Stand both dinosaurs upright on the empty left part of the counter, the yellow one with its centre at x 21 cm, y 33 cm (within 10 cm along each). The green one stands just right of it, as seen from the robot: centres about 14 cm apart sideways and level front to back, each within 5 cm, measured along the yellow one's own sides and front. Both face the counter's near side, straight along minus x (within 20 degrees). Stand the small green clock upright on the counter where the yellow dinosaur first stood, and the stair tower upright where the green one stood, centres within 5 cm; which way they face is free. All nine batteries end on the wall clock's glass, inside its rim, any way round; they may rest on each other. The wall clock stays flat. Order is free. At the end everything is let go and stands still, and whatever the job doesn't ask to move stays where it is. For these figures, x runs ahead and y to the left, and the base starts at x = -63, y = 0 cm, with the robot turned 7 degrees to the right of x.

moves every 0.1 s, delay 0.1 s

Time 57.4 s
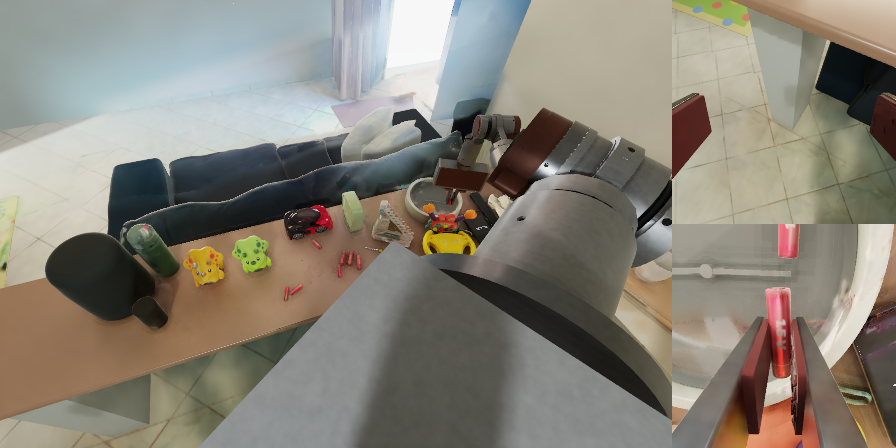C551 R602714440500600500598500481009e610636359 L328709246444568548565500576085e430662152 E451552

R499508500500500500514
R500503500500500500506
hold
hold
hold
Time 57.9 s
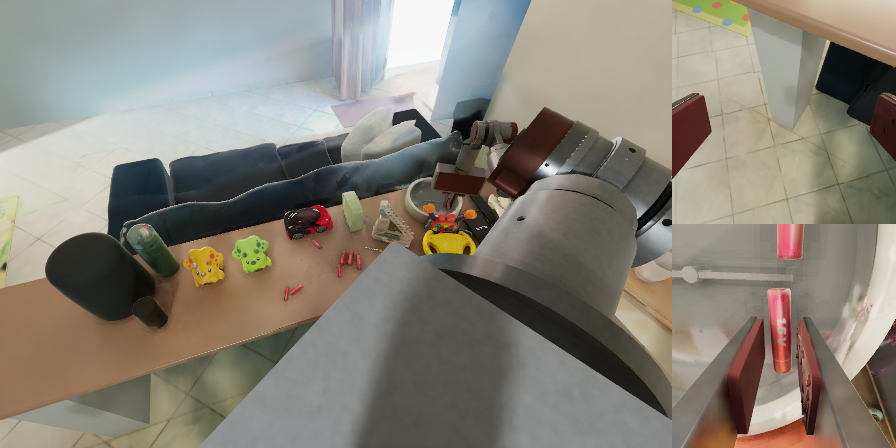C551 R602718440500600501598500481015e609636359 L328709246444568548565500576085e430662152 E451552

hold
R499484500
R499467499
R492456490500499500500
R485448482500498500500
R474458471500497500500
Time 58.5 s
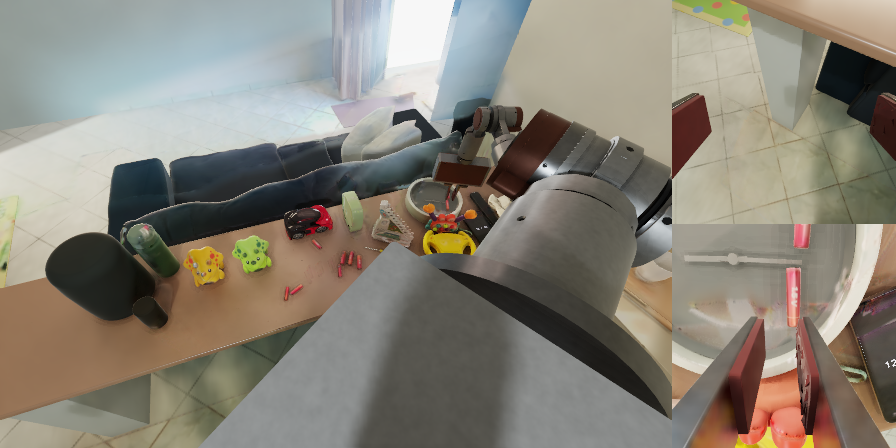C551 R599703438500600501599500483015e612636357 L328709246444568548565500576085e430662152 E451552

R465468463
R458482459499497500500
R455490460499496500500
R451497459500496500505
R451502462500497500505
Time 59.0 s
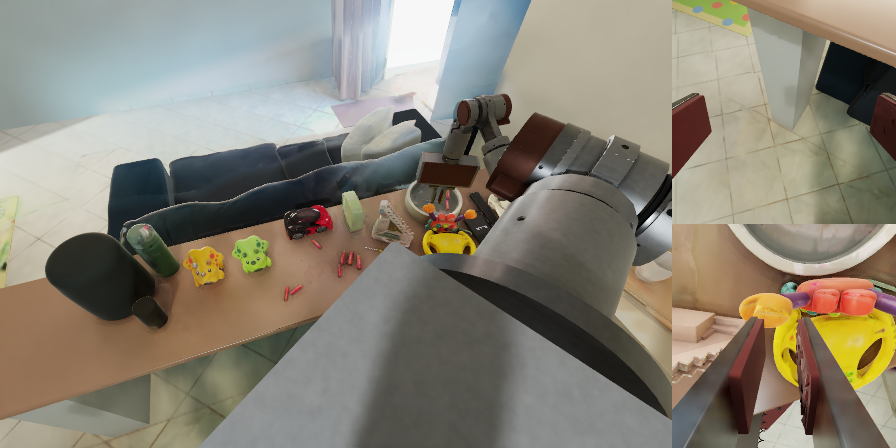C551 R578690418500600501599500488016e610641349 L328709246444568548565500576085e430662152 E451552

R449506463499497500500
R448509464500496500500
R447511466500496500505
R447513468500496500505
R447515470500496500500
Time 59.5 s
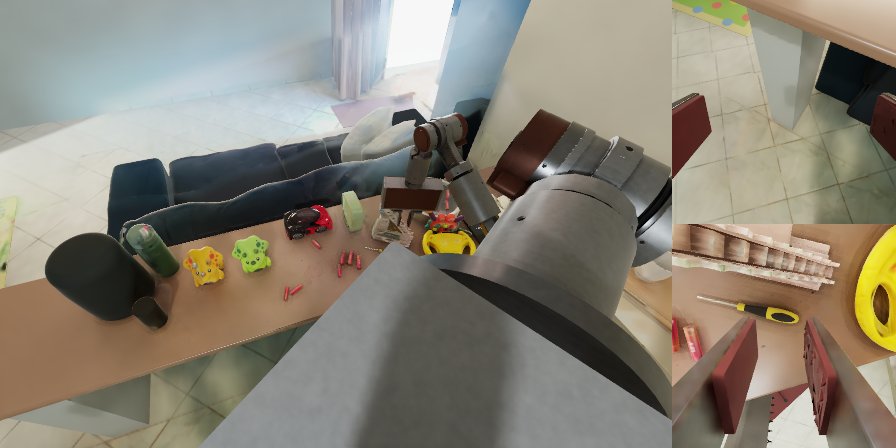C551 R551694399500600500600500494024e597651341 L328709246444568548565500576085e430662152 E451552

R446517471500497500500
R446518474500497501500
R444520475500497501500
R445523476499497500500
R445524478
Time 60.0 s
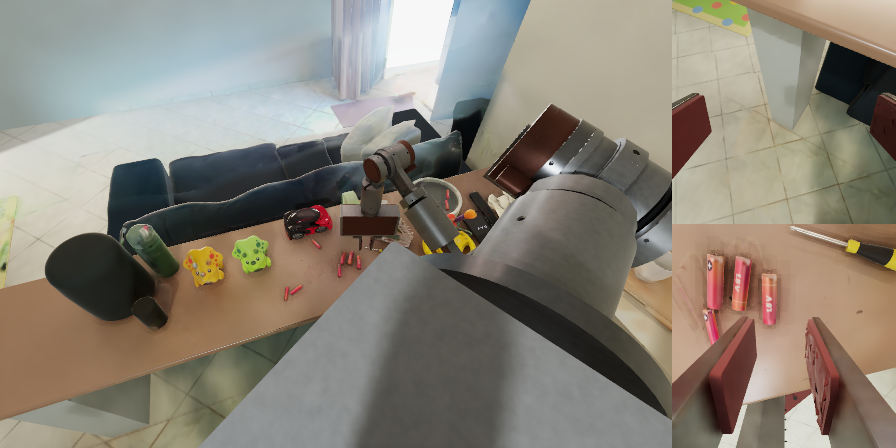C551 R522704384500600500600500500024e579657334 L328709246444568548565500576085e430662152 E451552

R458522485500498500500
R471519491
R485510496
R496502499
hold
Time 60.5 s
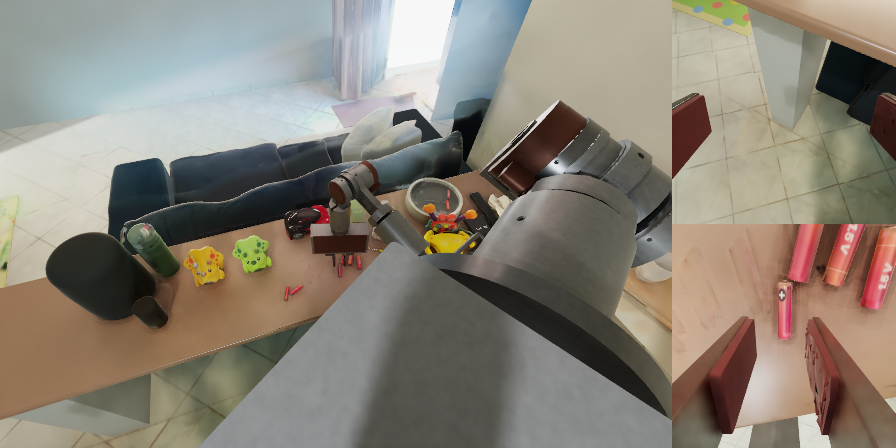C551 R506714378500600499600500503024e568659330 L328709246444568548565500576085e430662152 E451552

hold
R501516500500502500500
R502533500501503500500
R502529499
R501521499
R500511500500500500476
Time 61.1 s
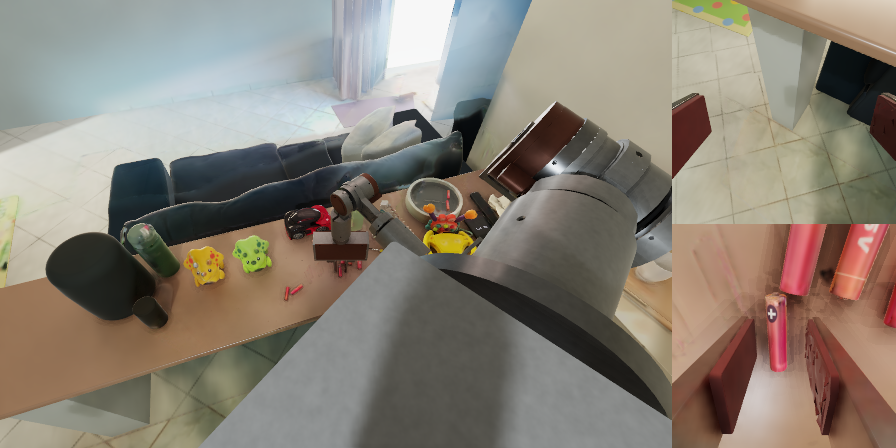C551 R507724379500600501600500500024e569660327 L328709246444568548565500576085e430662152 E451552

R500503500500500500476
R500500499500500500491
R500500500500500500492
R500500500500500500492
hold
R503484501
R506469501
R523463506500501501492
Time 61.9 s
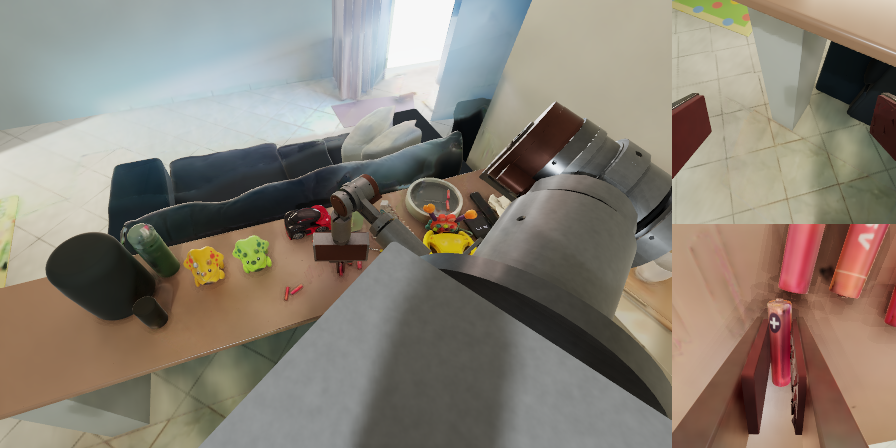C551 R507722378500600501600500500009e570660328 L328709246444568548565500576085e430662152 E451552

R540461510
R549466515500502500492
R552471518500503499492
R553474522
R553477525500502500492
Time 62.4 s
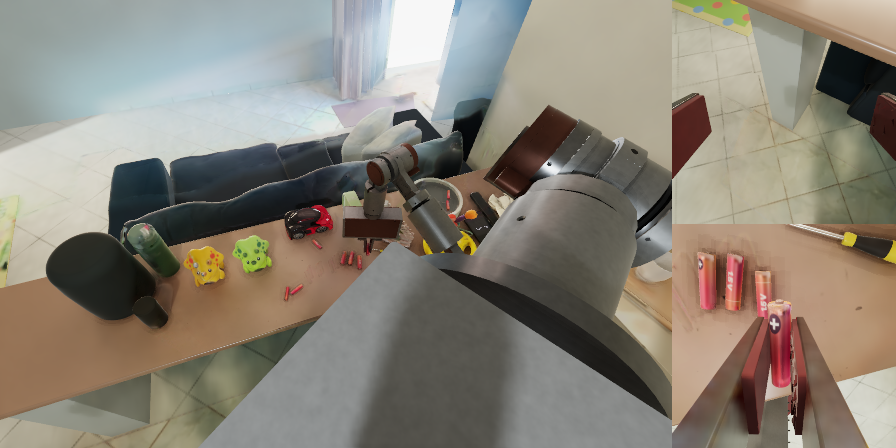C551 R527704385500600500600500496009e582657333 L328709246444568548565500576085e430662152 E451552

R554479529500503500492
R553481531500503500492
R551483534500503500492
R551485536500503499492
R548488538500503499492
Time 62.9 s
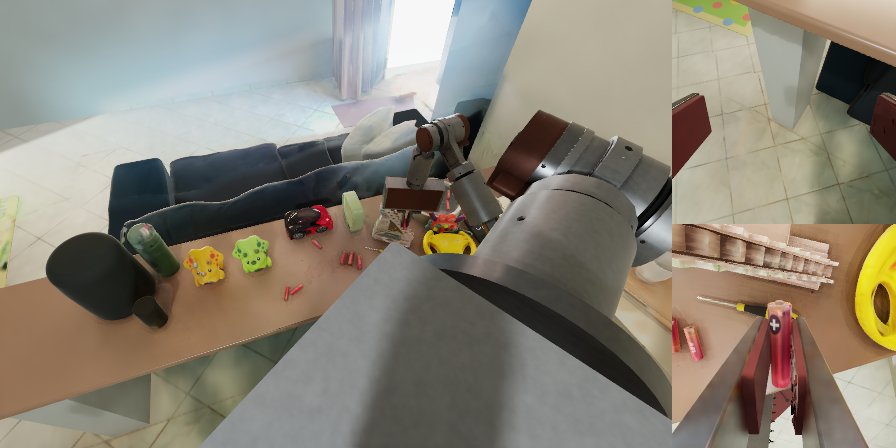C551 R557693402500600500600500492009e601649342 L328709246444568548565500576085e430662152 E451552

R548490542500503500492
R544493544501503500492
R544495547501504500492
R541500548500503500492
R538504550500503500492
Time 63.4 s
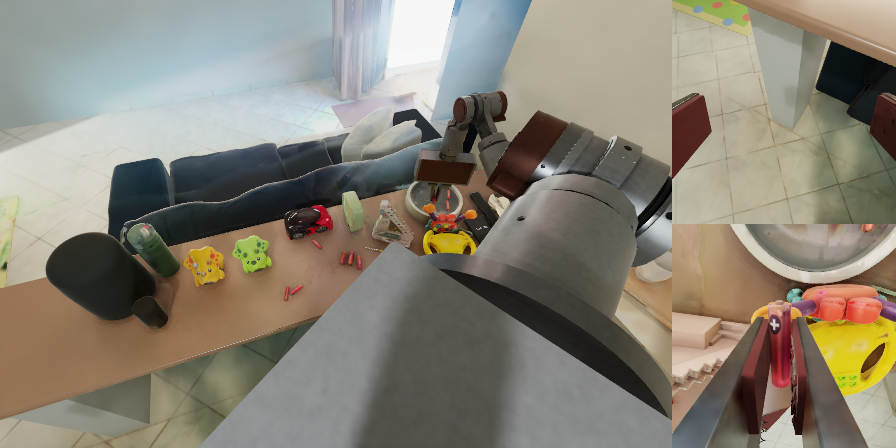C551 R582690425500600500599500486009e610639354 L328709246444568548565500576085e430662152 E451552

R534512552500503500492
R529518551500503500492
R523529547
R519539542501502500492
R509543526
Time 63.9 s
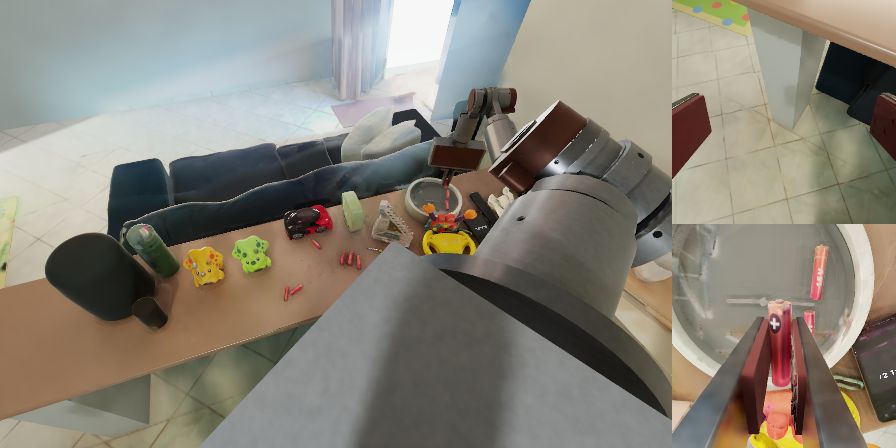C551 R598701451500600500598500482009e606629370 L328709246444568548565500576085e430662152 E451552

R503544513
R500532506
R499517502
R499508501500501500514
R499502500500501500506
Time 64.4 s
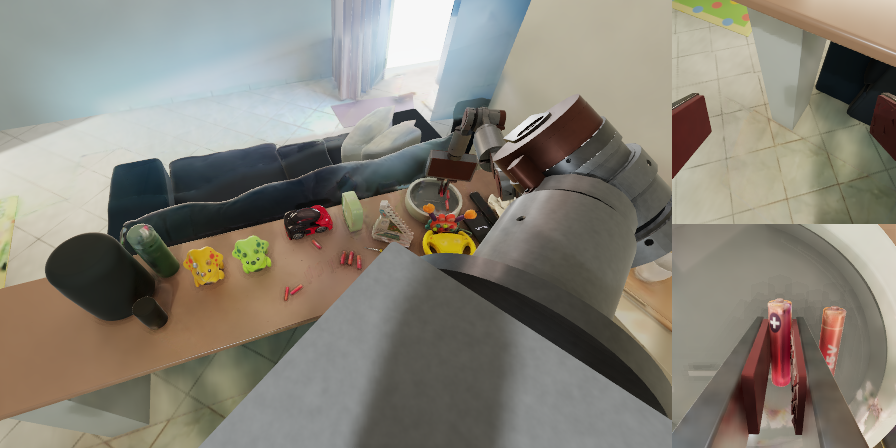C551 R600718457500600500598500481013e599627376 L328709245444568548565500576085e430662152 E451552

hold
hold
hold
hold
R498485500500499500500
R496470499500498501500
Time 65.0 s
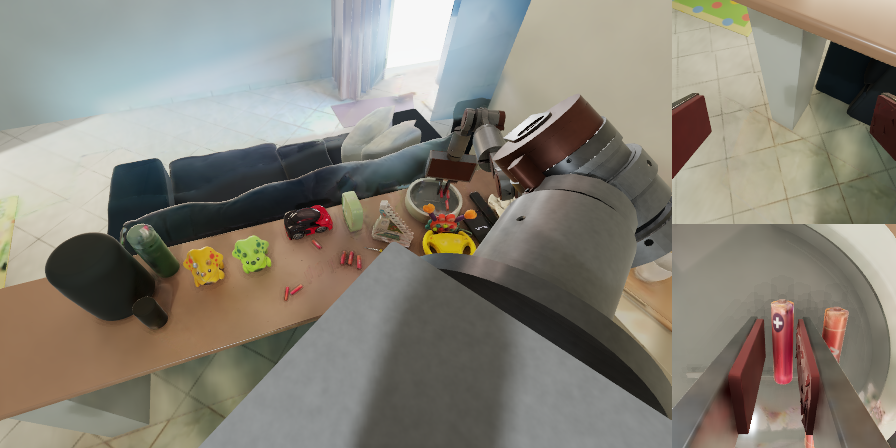C551 R600718457500600500598500481015e598627376 L328709245444568548565500576085e430662152 E451552

R477464494501495501500
R460463490502493501500
R449470486503491502500
R445477482503490502500
R444482480502489502500
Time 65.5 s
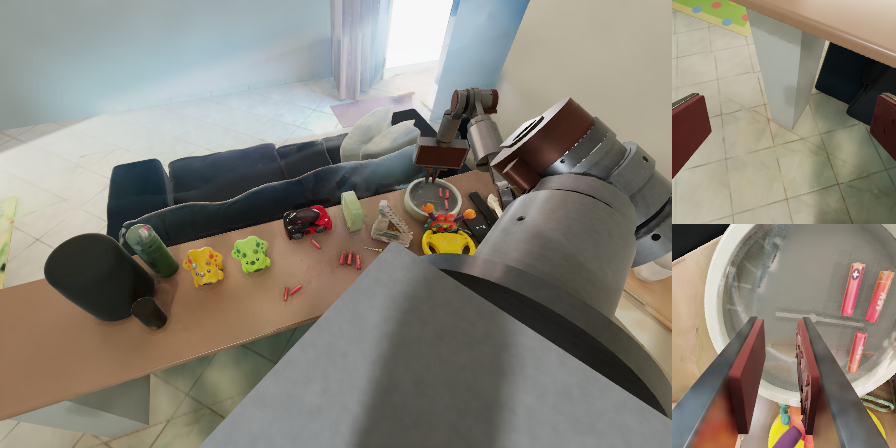C551 R585700454498600504600502491015e599632371 L328709245444568548565500576085e430662152 E451552

R443484479503488502500
R443487477504487502504
R443488476504487502500
R444491474504487502500
R445493474504486502500
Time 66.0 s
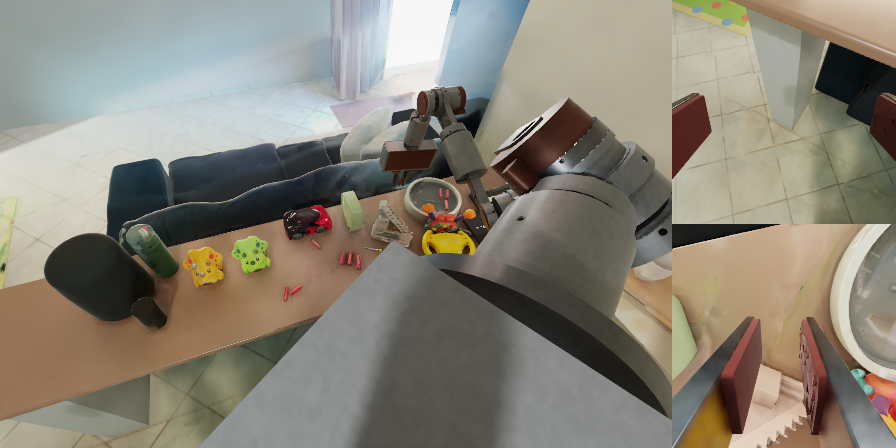C551 R551692441493599509598505517019e591641364 L328709245444568548565500576085e430662152 E451552

R444496471504486502500
R445497471504487502500
R446500469505487501506
R445502468505486501506
R446506466505487501500
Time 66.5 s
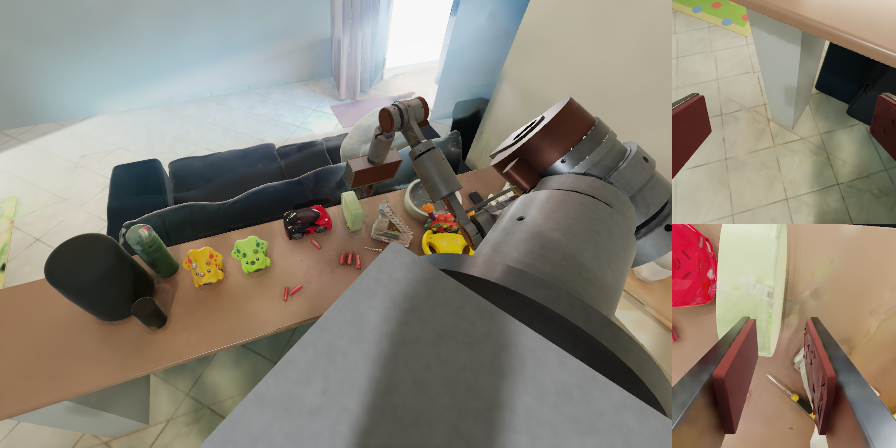C551 R522690425487598515591506541024e581648357 L328709245444568548565500576085e430662152 E451552

R449508466505488501500
R450515465504488501500
R452520465504489501500
R459531467504491500500
R465539470503492500500
